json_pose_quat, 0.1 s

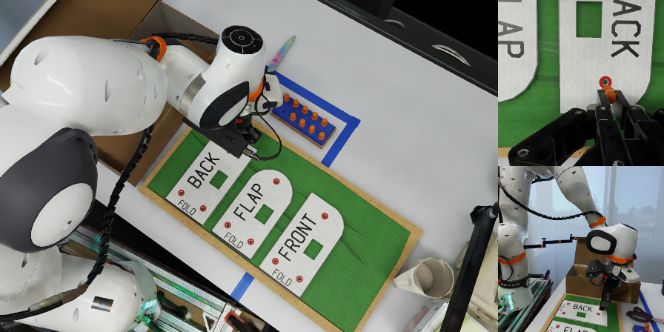R 410 -62 70, -21 4 -98, 15 99 1, 12. Camera 142 -297 1051, 22 17 -96, 45 -89 -5
{"arm": {"position": [0.410, -0.062, 0.070], "rotation": [0.106, -0.074, -0.991, -0.014], "gripper": 0.012}}

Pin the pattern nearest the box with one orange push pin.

{"arm": {"position": [0.407, -0.060, 0.062], "rotation": [0.106, -0.080, -0.991, -0.010], "gripper": 0.000}}
